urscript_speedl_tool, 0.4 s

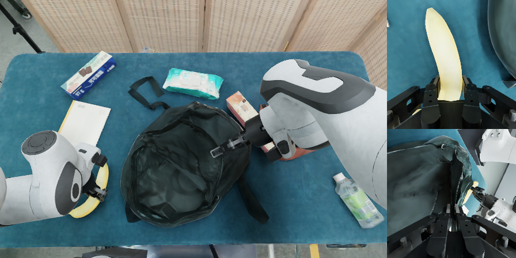R 66 672 201, -75 63 -23, -50 -75 -43, 6. L -312 817 102, 3 98 -21, 93 -10 -35, 34. Camera 841, 0 93 37, 100 0 0

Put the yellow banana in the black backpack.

speedl(in_tool([0.000, 0.000, 0.000, 0.00, 0.00, 0.00]), a=5) # right
rq_move(254) # right
speedl(in_tool([-0.013, 0.007, -0.055, 0.00, 0.00, -0.01]), a=5) # left
rq_move(152) # left
